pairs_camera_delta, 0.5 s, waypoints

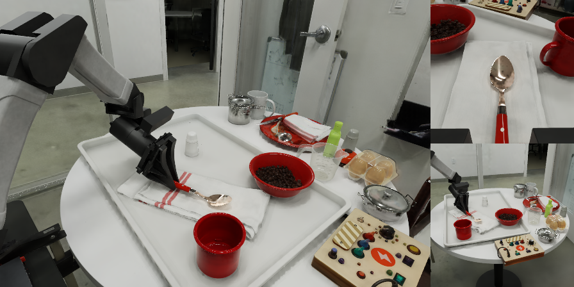R -103 100 653, 79 61 -6, -38 41 -83, 13. Camera 449, 4 -86 -50

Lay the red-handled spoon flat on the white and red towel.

position x=-1 y=-5 z=+9 rotation rx=+2.8 ry=+0.5 rz=-1.4 grip=-13
